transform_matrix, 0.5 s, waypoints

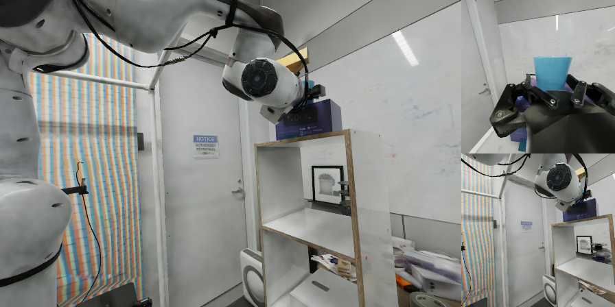R 704 -120 441, 94 31 13, 32 -95 -1, 88. Camera 153 -453 247, 56 83 4, 83 -56 -7
matrix: -0.122 0.318 0.940 0.704 -0.047 -0.948 0.314 -0.120 0.991 -0.006 0.130 0.441; gripper: 0.088

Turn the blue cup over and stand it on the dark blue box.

matrix: -0.128 0.315 0.940 0.669 -0.047 -0.949 0.312 -0.133 0.991 -0.005 0.136 0.451
